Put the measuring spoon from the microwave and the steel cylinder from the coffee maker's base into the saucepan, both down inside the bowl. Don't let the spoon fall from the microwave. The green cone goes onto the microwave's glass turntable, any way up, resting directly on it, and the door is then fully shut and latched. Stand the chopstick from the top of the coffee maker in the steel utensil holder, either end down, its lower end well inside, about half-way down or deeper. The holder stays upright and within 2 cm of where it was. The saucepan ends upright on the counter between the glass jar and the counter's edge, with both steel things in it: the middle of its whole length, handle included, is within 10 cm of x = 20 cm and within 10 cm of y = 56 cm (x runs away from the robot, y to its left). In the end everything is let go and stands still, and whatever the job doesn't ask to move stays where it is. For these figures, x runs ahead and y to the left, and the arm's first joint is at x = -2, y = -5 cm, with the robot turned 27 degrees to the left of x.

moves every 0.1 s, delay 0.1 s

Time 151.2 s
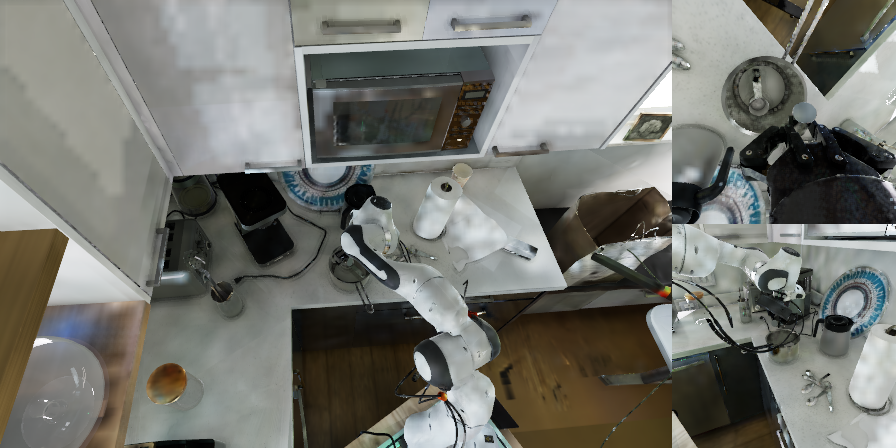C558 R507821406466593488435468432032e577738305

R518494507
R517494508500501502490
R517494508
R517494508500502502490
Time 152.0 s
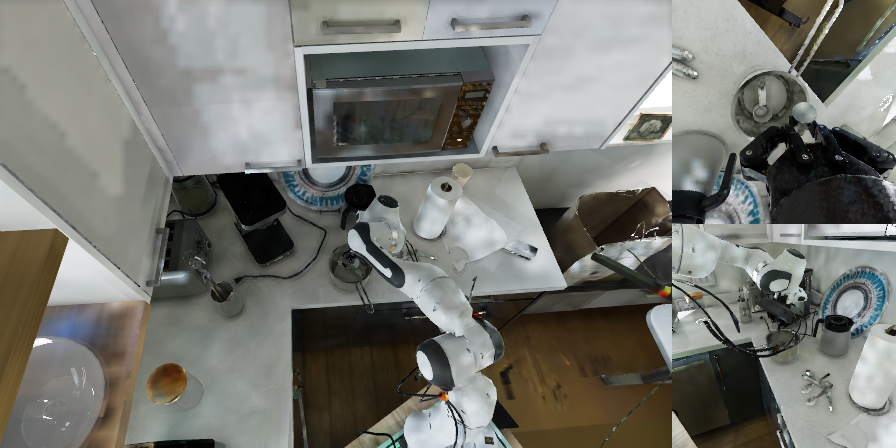C558 R512821405466593485437465431032e579738304

R507493512502503501490
R508493512502504501490
R506493511502503501490
R503495510501503501490
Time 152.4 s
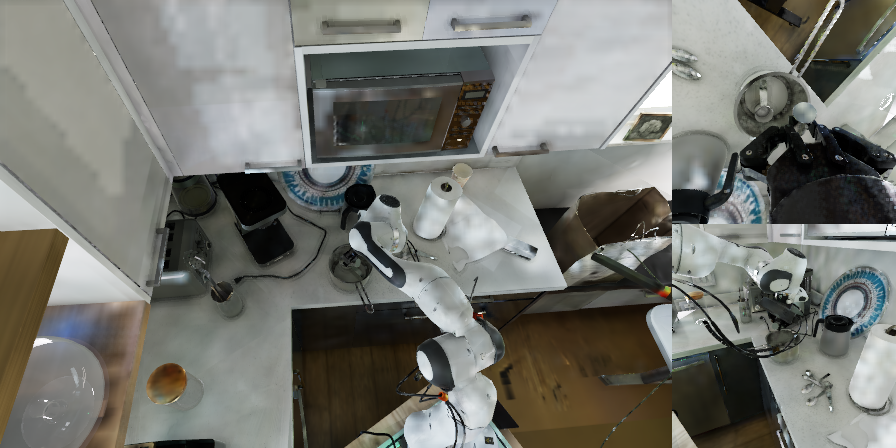C558 R514820406465593486436466431032e579738304

R500497508
R498499506
R497501504
R497502503
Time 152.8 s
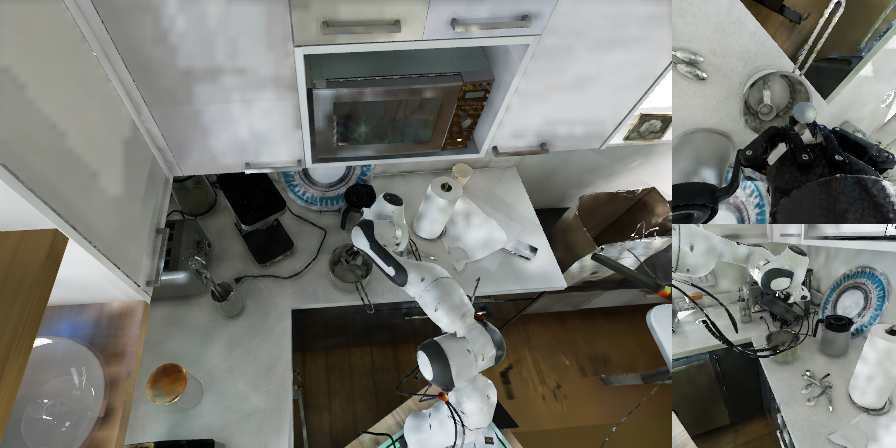C558 R515819407465593487435466432032e579738304

R497502502
R497502502
R497502502
R497502502
R498502502
R499501502
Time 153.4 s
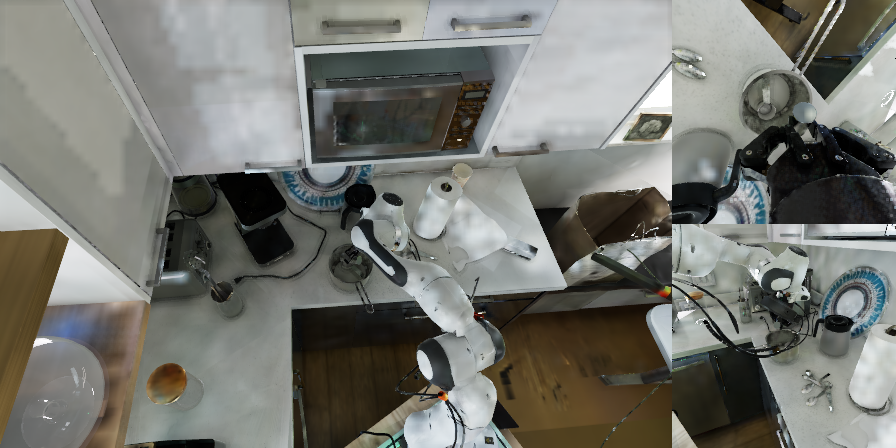C558 R514819407464592487435465432032e579738304

hold
hold
hold
hold
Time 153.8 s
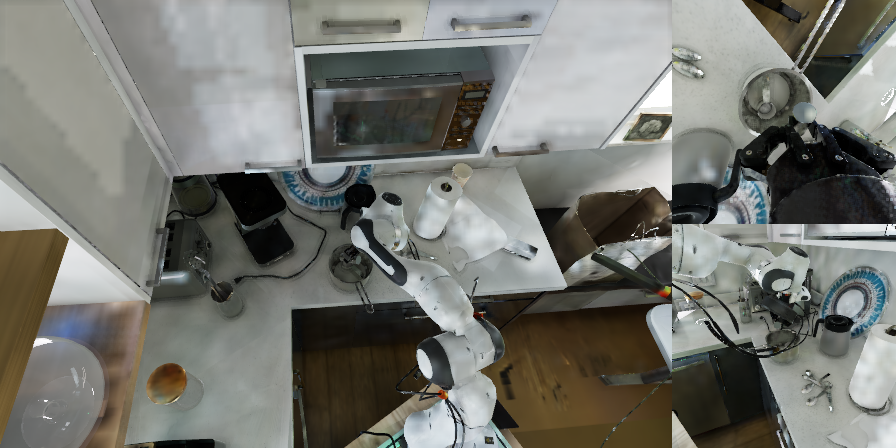C558 R514820408464592487435465432032e579739305

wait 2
R501515499
R500530499501501500490
R500541499
R499551495
R498552492
R498549490
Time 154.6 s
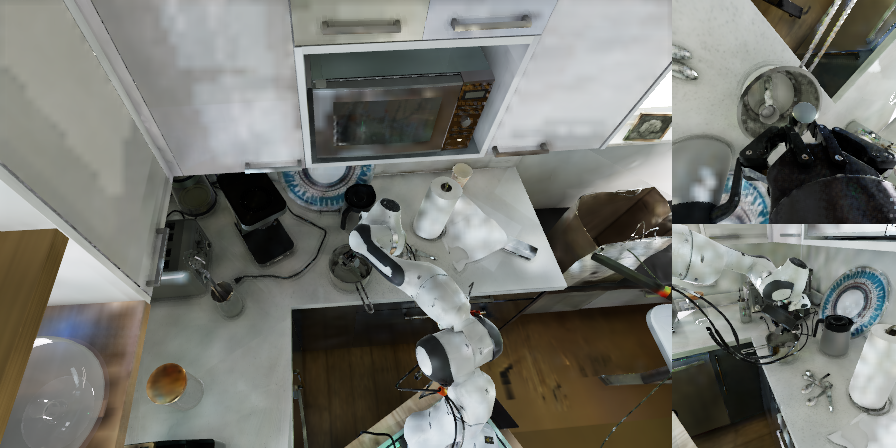C558 R512830409463592488434465434032e579740307

R500535491
R501529491
R503524492
R503522492
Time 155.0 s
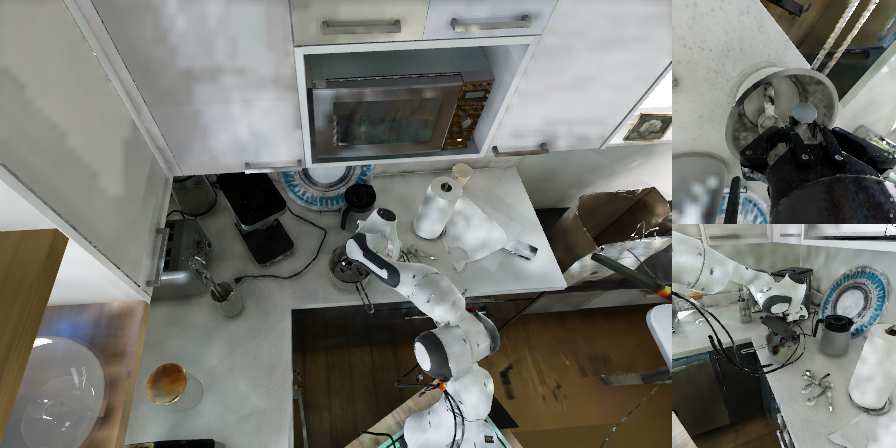C558 R511841407463592488433464435032e579742310

R503521492
R503519493
R503516493
R504514494
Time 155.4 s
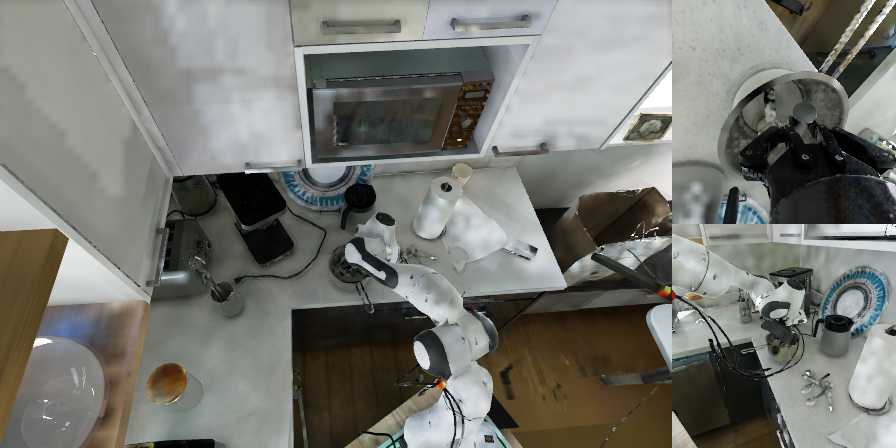C558 R510846407463592488433464435032e578743311

R504513494
R504513494
R504513493501497499490
R504510494501497499490
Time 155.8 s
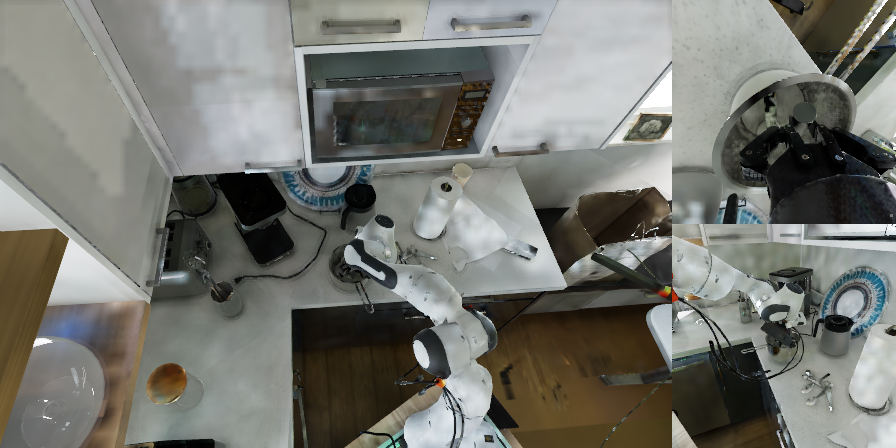C558 R510848406463592488433464435032e578743312

R504508494501497499490
R505505495502497499490
R505504495502497499490
R505504495502497499490
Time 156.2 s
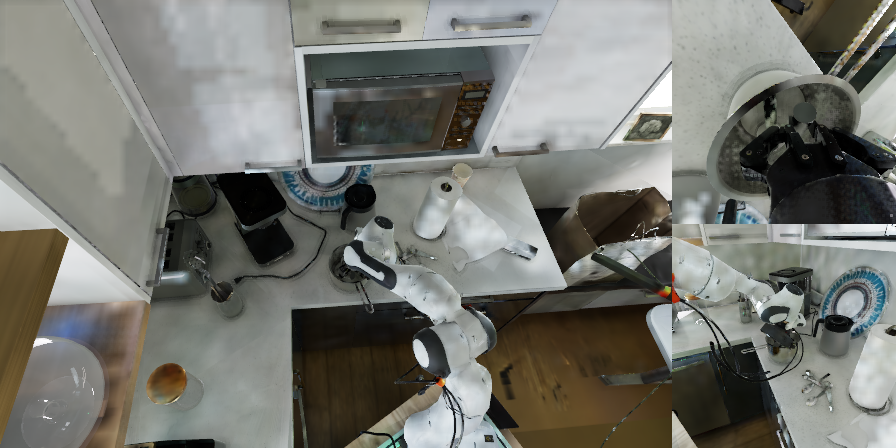C558 R509850406463592488433464435032e578743312

R505504494
R505503495
R505501495
R504499497
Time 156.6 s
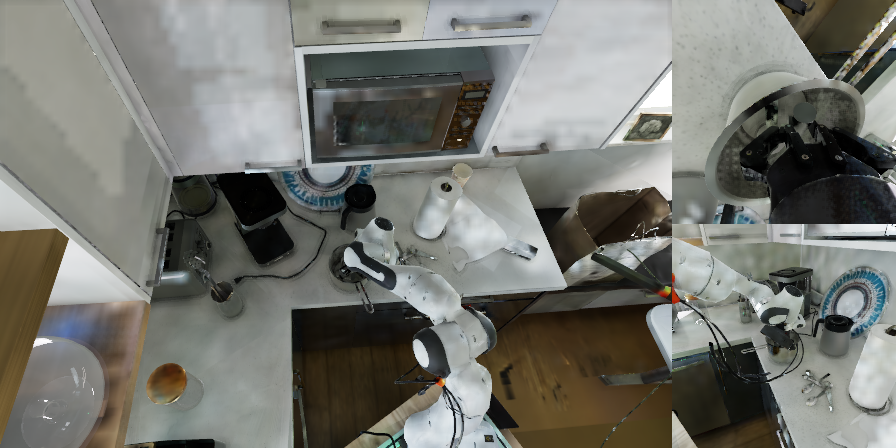C558 R510851406463592488435465433032e578743312

R503497497
R502496498
R501497498
hold
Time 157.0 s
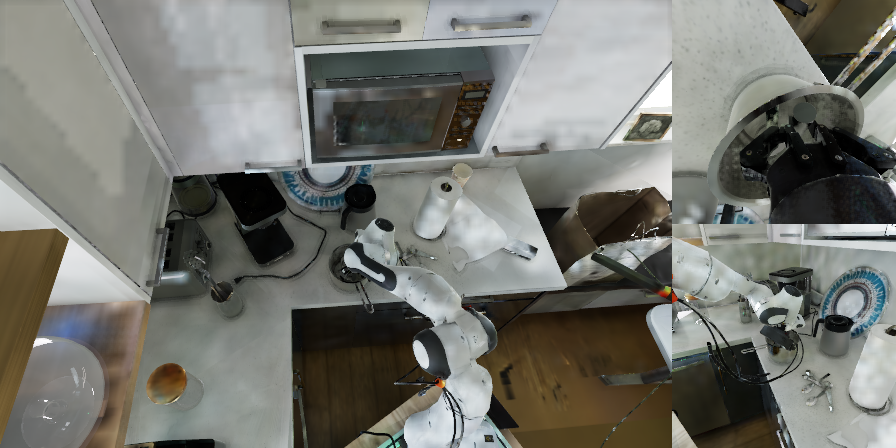C558 R511851405464593488435466432032e578743311

hold
hold
hold
hold
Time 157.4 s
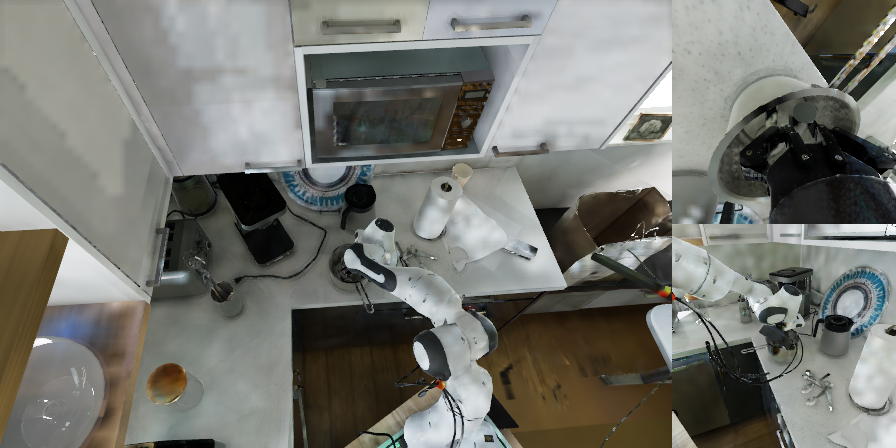C558 R511851405465593488435466432032e578742310

R499500502
R499500502
R499500502
R499500502
R498500502
R498500502
R498500502
R499500502
R499500502499501500514
R499500502499501500509
R498500502499501500509
R499501501
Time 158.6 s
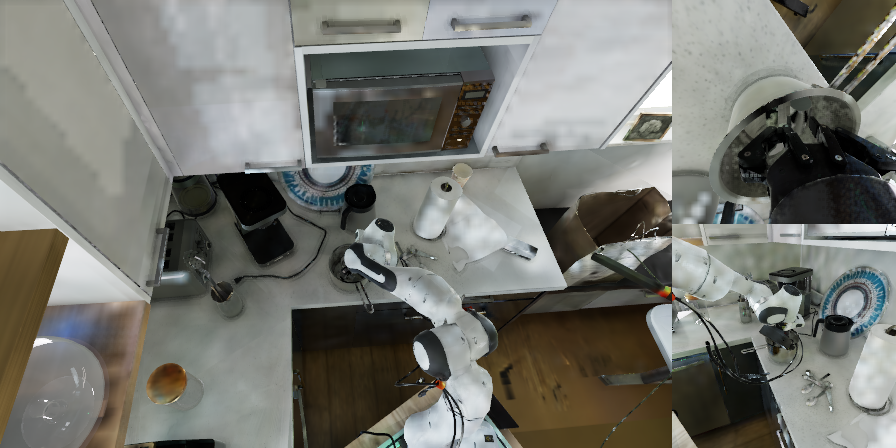C558 R511850405464593488434466432039e578742311

R499502500
R499502499
hold
hold
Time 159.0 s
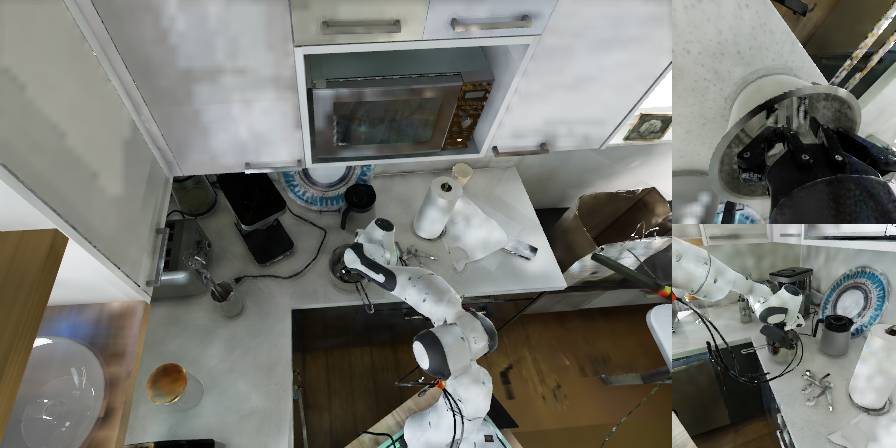C558 R511851405464593488434466433040e578742311

hold
hold
hold
R505476503
R508453507
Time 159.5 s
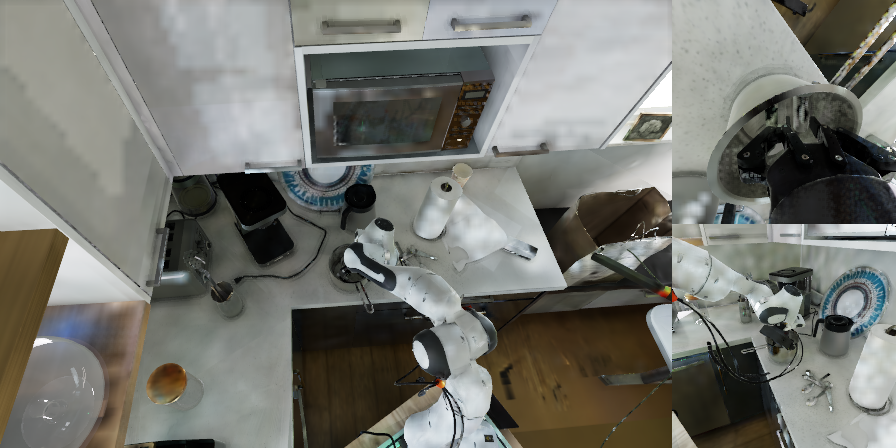C558 R511850405464593488434466433040e578743311

R514434513501500499500
R520424515502500498500
R530442518505501494500
R538464521506502491500
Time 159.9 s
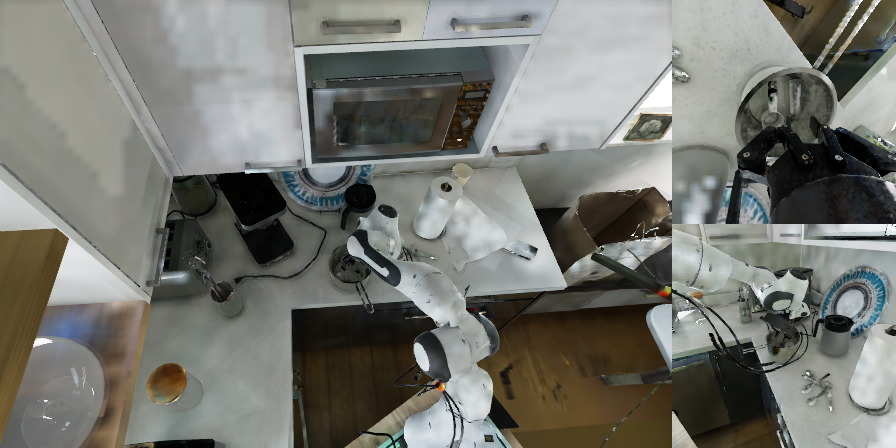C558 R513834410465593488434466433040e578741309

R541485522507502490500
R532497516505501492500
R527501514504501493500
R522501514504501494500
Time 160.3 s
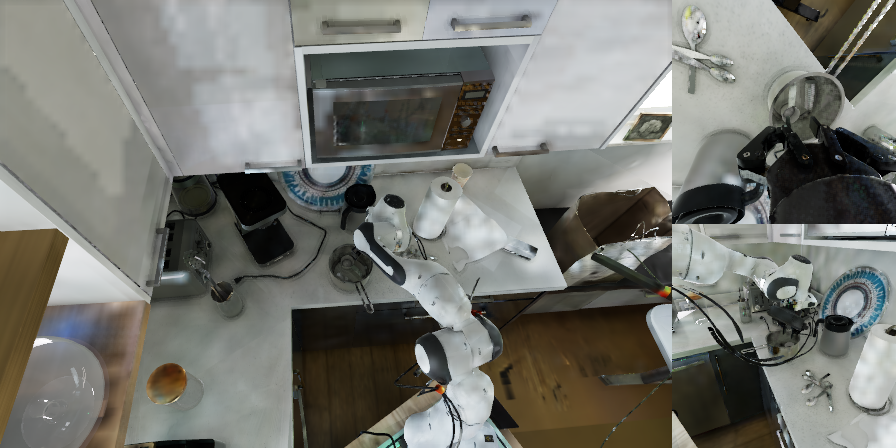C558 R525828417474596495430478432040e579740307

R519500514505501494500
R516500514505501495500
R513501513505501496500
R509501513504500497500
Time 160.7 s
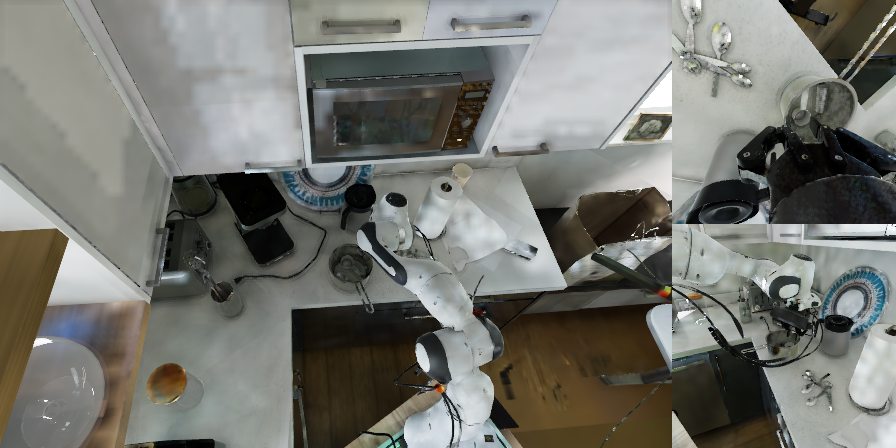C558 R531828420479598498428483433040e579740308

R507502512504500497500
R506502512504500498500
R506502512504500498500
R506502512504500498500
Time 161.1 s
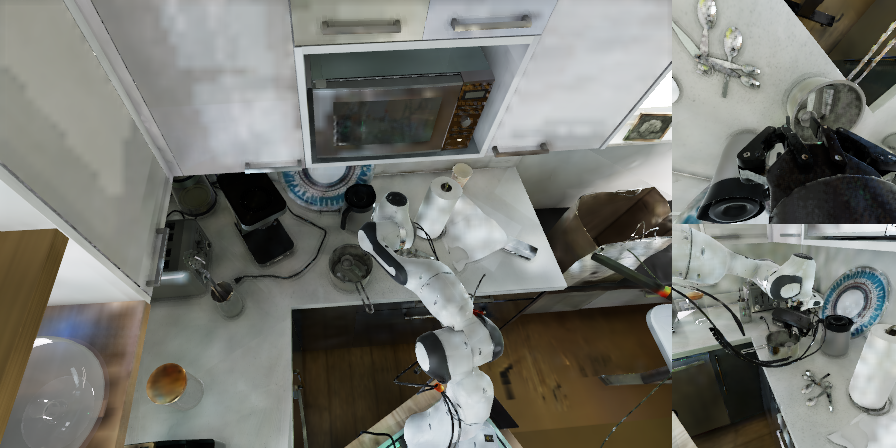C558 R534828422482598500427487432040e579740308

R504501510504500499500
R501501508503500499500
R499501507
R498501506
